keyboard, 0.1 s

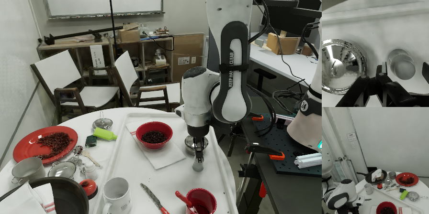R 147 565 568, 14 99 -1, -14 1 -99, 52. Camera 638, 0 52 85, 100 0 0

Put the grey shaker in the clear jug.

> x4
